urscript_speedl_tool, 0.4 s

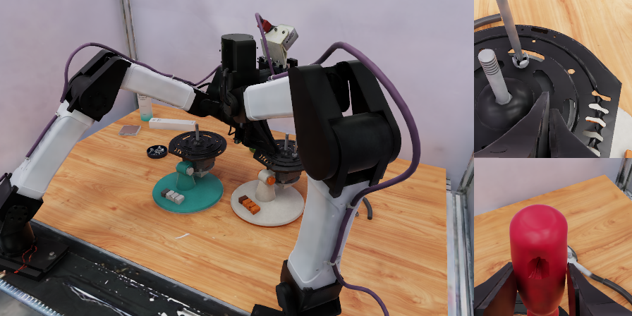R 140 283 741, 81 2 59, 59 -4 -81, 28. L 89 430 752, 77 13 -62, -63 2 -78, 0. Camera 585, 0 52 85, 100 -1 0

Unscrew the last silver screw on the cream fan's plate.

speedl(in_tool([-0.017, 0.000, 0.000, 0.37, -0.04, -0.07]), a=5) # right
rq_move(255) # right
speedl(in_tool([0.000, 0.000, 0.000, 0.00, 0.00, 0.00]), a=5) # left
rq_move(255) # left
